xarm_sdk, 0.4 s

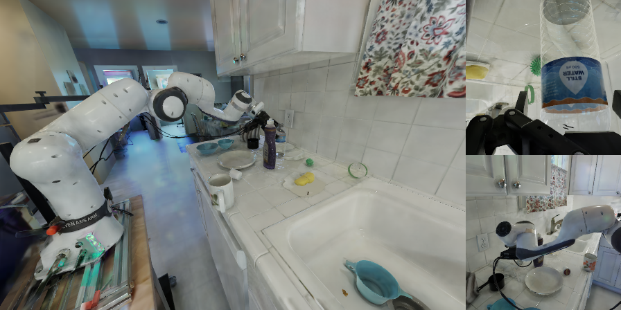R 858 -30 127, 31 -71 -63, 92 39 0, 88. Camera 217 -603 376, 46 80 -38, 85 -52 -7
arm.set_servo_cartesian([858.0, -29.9, 127.3, 179.9, 50.7, 113.1])
arm.set_gripper_position(850)

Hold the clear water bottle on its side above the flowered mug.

arm.set_servo_cartesian([859.7, -31.3, 125.3, 180.2, 50.0, 113.9])
